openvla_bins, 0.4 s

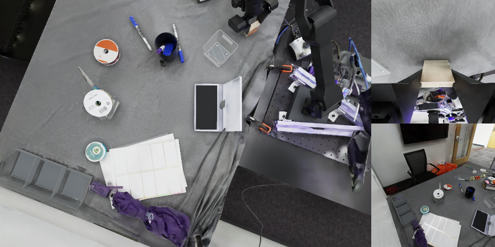R 265 -380 846, 22 37 90, 83 -55 3, 47. Camera 855, 0 -6 -100

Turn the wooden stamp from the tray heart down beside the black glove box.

128 128 120 186 90 130 110
